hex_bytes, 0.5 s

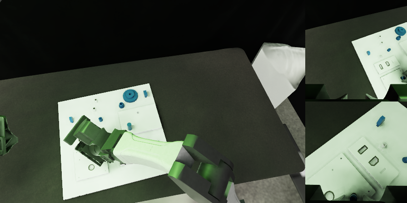R -187 796 257, -51 81 27, 47 0 88, 34. L -407 619 240, 13 73 68, 99 -3 -16, 35. Camera 827, 0 86 51, 100 0 0

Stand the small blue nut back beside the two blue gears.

7FB7F681F8077F97F290E80080080080080080089F
